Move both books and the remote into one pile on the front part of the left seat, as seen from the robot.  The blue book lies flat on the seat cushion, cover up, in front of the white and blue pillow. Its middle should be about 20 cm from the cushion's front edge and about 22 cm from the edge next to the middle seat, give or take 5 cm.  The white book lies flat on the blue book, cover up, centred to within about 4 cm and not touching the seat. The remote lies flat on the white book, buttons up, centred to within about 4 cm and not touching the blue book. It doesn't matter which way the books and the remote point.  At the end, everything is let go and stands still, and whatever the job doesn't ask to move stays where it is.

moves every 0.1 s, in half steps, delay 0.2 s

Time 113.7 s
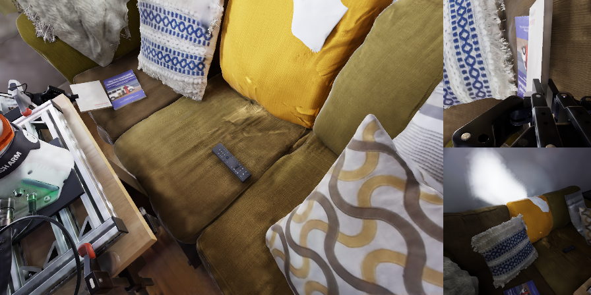C560 R322656415580542544463591481009e306523344

R556508564494498501491
R547508557494498501491
R548510563494498501491
R552512567494498499491
R543514560494496499491
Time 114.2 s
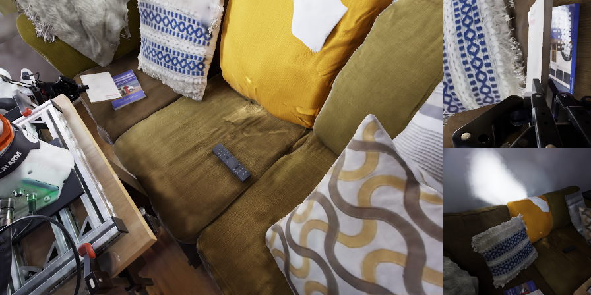C560 R333655425580542542462591483009e309522349

R543524558494496499491
R541534557494494499491
R536544551494494499491
R529552545494494499491
R522556538496494499491
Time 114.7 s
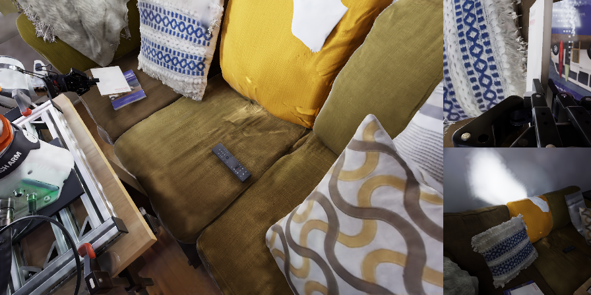C560 R342655433581543541461590483009e313523354

R516558535496492499491
R507554530490492511520
R502550527484492522520
R492550521481494531528
R488550512476494537520
